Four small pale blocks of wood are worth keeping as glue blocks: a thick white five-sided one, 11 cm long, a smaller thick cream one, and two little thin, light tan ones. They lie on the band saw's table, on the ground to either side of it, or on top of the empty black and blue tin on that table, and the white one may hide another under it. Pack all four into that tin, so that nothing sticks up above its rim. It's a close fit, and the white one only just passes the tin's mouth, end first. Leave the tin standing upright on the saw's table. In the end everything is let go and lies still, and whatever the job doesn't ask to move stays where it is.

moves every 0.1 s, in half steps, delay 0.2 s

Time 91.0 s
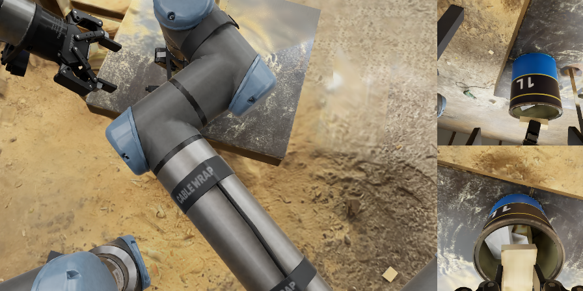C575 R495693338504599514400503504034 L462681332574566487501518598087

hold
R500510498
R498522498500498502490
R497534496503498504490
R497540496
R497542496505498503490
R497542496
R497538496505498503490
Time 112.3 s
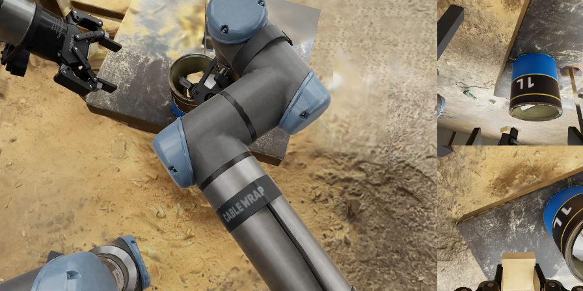C575 R514692328515599503416511553034 L462681332574566487501518598087

R398500549490450492490
R433502532493468495490
R461502518495480497490
R480502510498490498490
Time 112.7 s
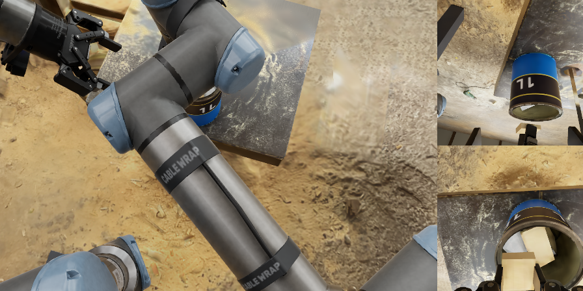C575 R499692336518598502406516530034 L462681332574566487501518598087

R491502506
R496502503
hold
hold
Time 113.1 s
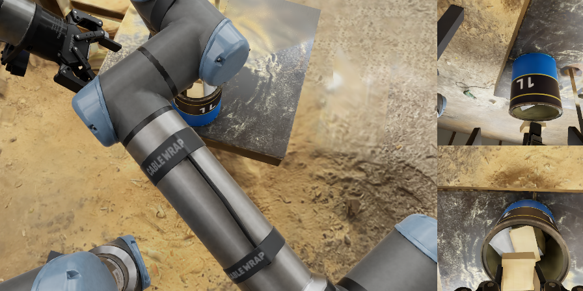C575 R496692337519598502405518524034 L462681332574566487501518598087

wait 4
R500512500
R500524498502504500490
R499536496
R498544492502506498490
R498544492502506498490
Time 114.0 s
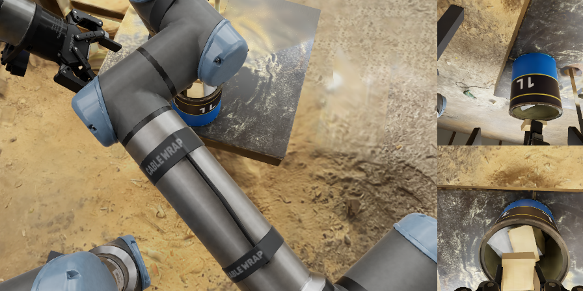C575 R495693338519598502405518524034 L462681332574566487501518598087

R498532492502506500490
R501526494
R501520494
R501514496
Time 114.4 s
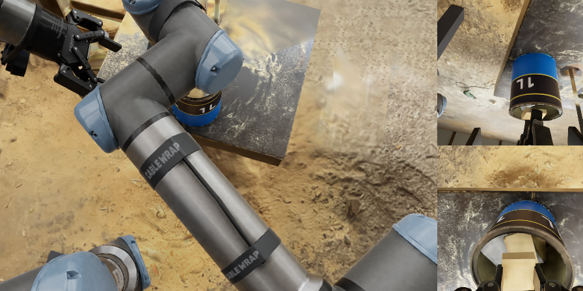C575 R495699337520598502405519527034 L462681332574566487501518598087

R501508496
R502502498500500500514
R502500498500500500506
R500498498500500500506
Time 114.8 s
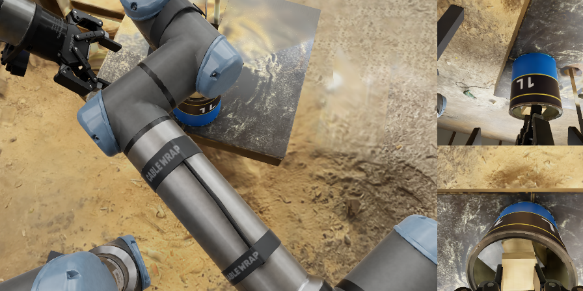C575 R495701337520598502406518528034 L462681332574566487501518598087

R500498498500500500506
hold
hold
hold
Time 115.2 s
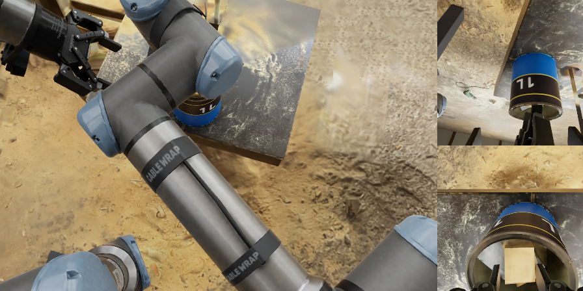C575 R495701336520598502406518528041 L462681332574566487501518598087

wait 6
R498488500
R496476501
R494468499
R492462500500500500540
R492458500500500500540
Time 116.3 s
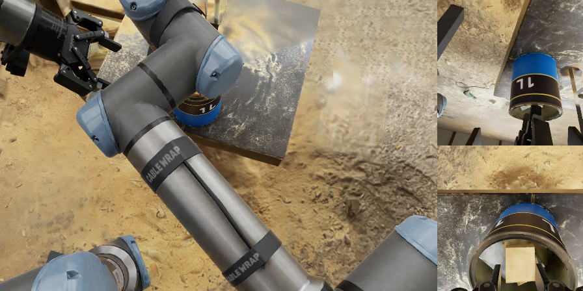C575 R495700336520598502406518528040 L462681332574566487501518598087

R490456500500500500540
R490456500500500500540
R490456500500500500536
R490458500500500500522
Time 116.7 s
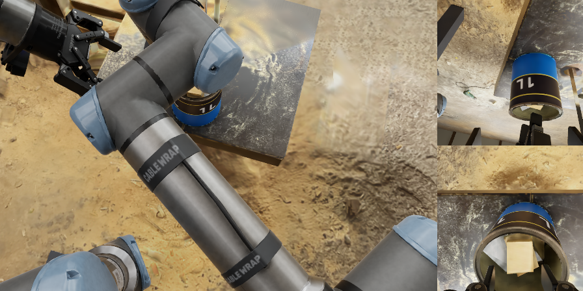C575 R494694336520598502406518528059 L462681332574566487501518598087

R492468500500500500508
R494480499500500500508
R496490501
R496496501
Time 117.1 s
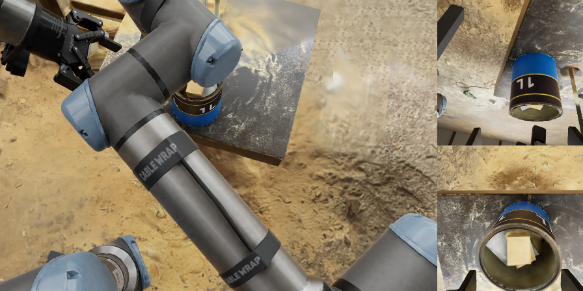C575 R493689336519598503406518528087 L462681332574566487501518598087

hold
hold
hold
hold
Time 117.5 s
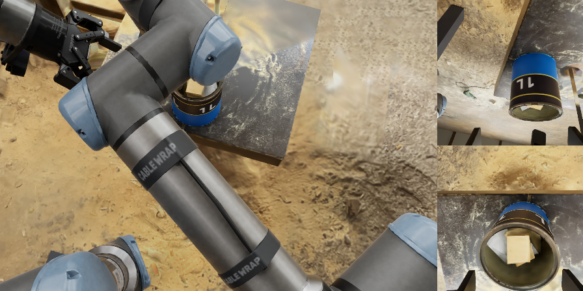C575 R493688336519598503406518528088 L462681332574566487501518598087

hold
hold
hold
hold
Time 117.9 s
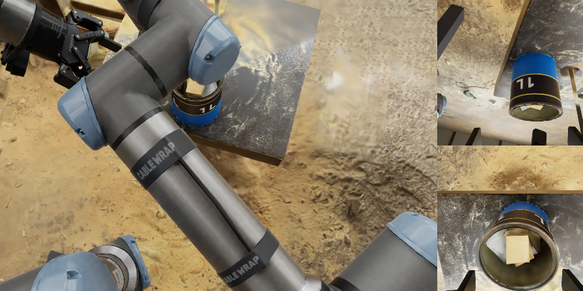C575 R493688336520598502406518528088 L462681332574566487501518598087

hold
hold
hold
hold
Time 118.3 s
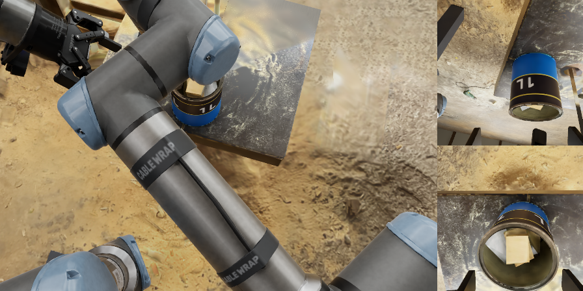C575 R493688336520598502406518528088 L462681332574566487501518598087

hold
hold
hold
hold
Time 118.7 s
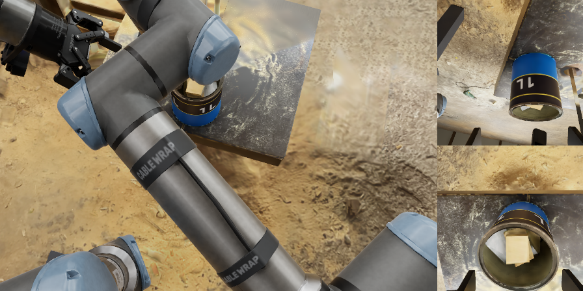C575 R493688336520598502406518528088 L462681332574566487501518598087

done
